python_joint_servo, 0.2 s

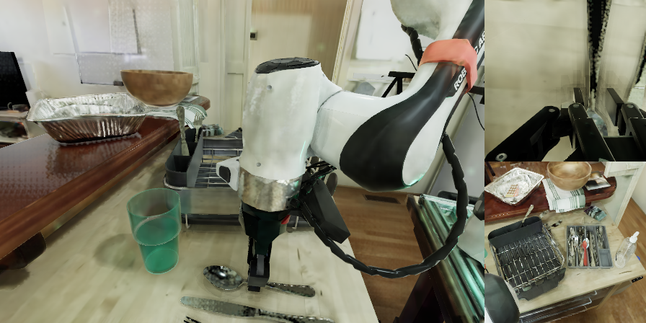R joints 17 26 20 -119 -17 145 30, 477 361 24, 3 1 -100, -33 94 0, 26. Camera 397 638 374, 35 -84 -42, -92 -40 4
arm.servo_j([0.294, 0.458, 0.355, -2.070, -0.296, 2.525, 0.515])
arm.gripper.move(0.026)

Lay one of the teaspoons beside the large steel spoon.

arm.servo_j([0.271, 0.376, 0.387, -2.075, -0.247, 2.454, 0.483])
arm.gripper.move(0.025)
